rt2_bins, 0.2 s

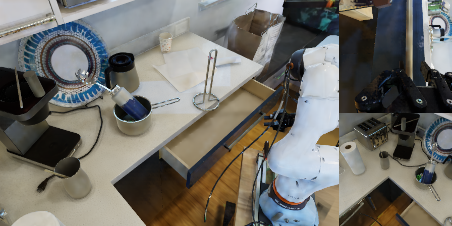R 71 -410 -66, 96 15 -23, 25 -11 96, 38. Camera 295 501 824, 22 -65 -72, -95 -32 0

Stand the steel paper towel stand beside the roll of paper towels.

0 127 130 164 119 133 127 142
